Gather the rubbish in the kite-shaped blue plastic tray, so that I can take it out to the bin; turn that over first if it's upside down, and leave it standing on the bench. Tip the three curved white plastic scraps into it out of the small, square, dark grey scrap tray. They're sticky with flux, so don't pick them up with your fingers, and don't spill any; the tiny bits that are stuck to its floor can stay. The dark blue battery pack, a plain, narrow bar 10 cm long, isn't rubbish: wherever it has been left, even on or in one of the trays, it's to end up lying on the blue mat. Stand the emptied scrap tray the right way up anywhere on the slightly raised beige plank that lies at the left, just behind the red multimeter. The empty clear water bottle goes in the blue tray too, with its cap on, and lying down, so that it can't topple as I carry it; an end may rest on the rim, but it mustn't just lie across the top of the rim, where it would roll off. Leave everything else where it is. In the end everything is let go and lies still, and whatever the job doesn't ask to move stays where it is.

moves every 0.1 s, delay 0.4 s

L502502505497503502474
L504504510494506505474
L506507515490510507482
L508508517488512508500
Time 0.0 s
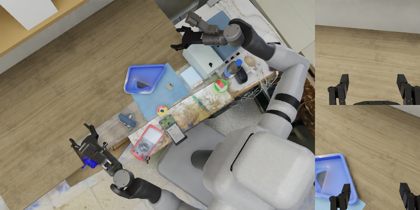C579 R522742370422557526532500595072e645731335 L424738268426524563566503575073e526767187

L508508517487512509500
L509509517488512510500
L509510517488512510500
L509511516487512509500
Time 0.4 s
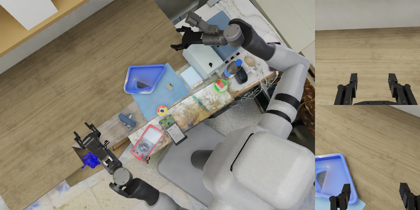C579 R522742370422557526532500595072e645731335 L427740274433526569574518565047e521765181

L509509514487513509500
L509508513488513509500
L509509512488513509500
L510510512488513509500
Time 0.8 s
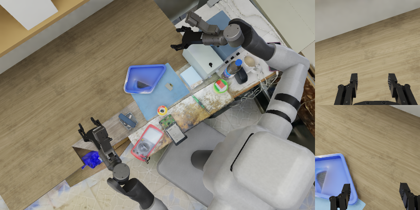C579 R522742370422557526532500595072e645731335 L431744281442530575580538547047e513760173

L509510510488512509500
L510509509488512509500
L510509509488513510500
L510509508488513510500
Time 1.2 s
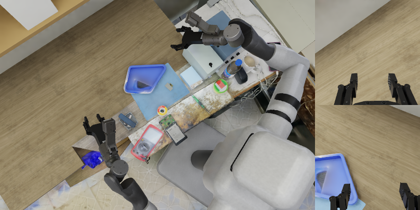C579 R522742370422557526532500595072e645731335 L435748286453537580581554523047e505753168

L509509506488513509500
L509508506488513509500
L509508504488513509500
L510508504488513509500
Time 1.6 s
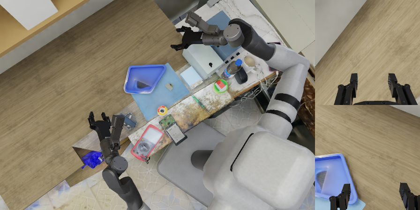C579 R522742370422557526532500595072e645731335 L440753289462545581575566498046e498747167

L509508503488513509500
L509508503489513509500
L509508502489512509500
L509508501488512508500
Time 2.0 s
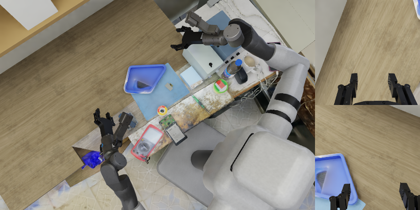C579 R522742370422557526532500595072e645731335 L445756291471555579563572472046e492741167

L510507501488513508500
L509506501489513509500
L510507500489513509500
L510508500488513509500
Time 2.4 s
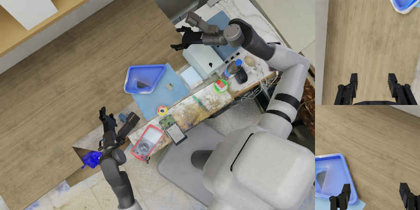C579 R522742370422557526532500595072e645731335 L449760292479565573547572450046e488736169

L510507499488513509500
L510506499489513509500
L509506499489513508500e489481508
L509507499489513508500e488478509
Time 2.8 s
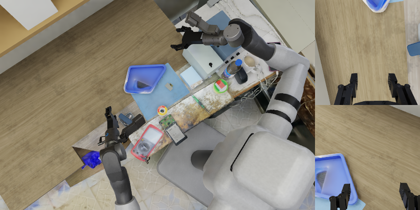C579 R522742370422557526532500595072e645731335 L454764292483574565527567431046e484732173

L507506496488513510500
L508507496488513510500
L510506498488514509500
L509506497488513508500e491478512
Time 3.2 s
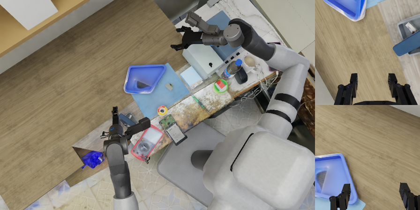C579 R522742370422557526532500595072e645731335 L458767291485581557508558419046e482728176

L508506497489513509500e491474511
L506505495489513510500
L508506495488513509500
L510505496489513509500
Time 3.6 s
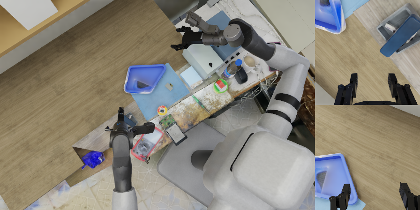C579 R522742370422557526532500595072e645731335 L462770289484589543482540410046e478721182

L506503499494508505500e495477509
L505502498494507504500e494473508
L500501495493508507500
L504503497493509506500
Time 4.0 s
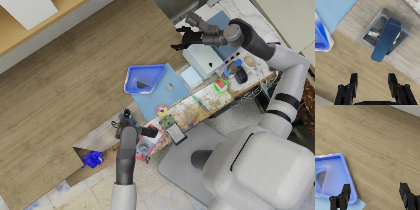C579 R522742370422557526532500595072e645731335 L465773287479593532461522410046e476714186

L504502498495505504500e498482508
L504501499495505504500e498477509
L502501497494507506500
L505503497494508505500
